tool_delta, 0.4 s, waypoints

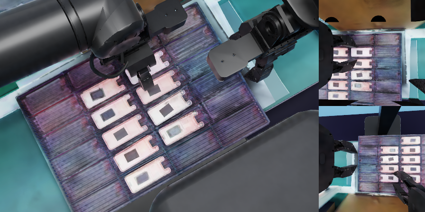R 181 653 200, 0 100 0, -49 0 87, 50. L -48 708 194, 0 100 0, 48 0 -88, 50. Camera 755, 0 99 16, 100 0 0

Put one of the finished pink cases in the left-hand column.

R502499500500500500499 L507494503500500500499
